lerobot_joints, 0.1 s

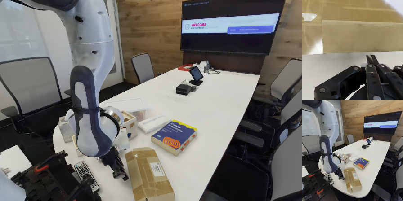R joints -18 38 0 -142 -135 156 -30, 347 -126 63, 21 -36 -91, -59 -79 17, 2. Camera 93 -482 626, 70 56 -44, 61 -79 -3
{"j1.pos": -18.3, "j2.pos": 37.9, "j3.pos": 0.3, "j4.pos": -141.7, "j5.pos": -135.3, "j6.pos": 155.5, "j7.pos": -29.7, "grip.pos": 2}

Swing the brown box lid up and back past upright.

{"j1.pos": -19.3, "j2.pos": 42.7, "j3.pos": 2.4, "j4.pos": -138.9, "j5.pos": -138.1, "j6.pos": 150.9, "j7.pos": -24.8, "grip.pos": 0}
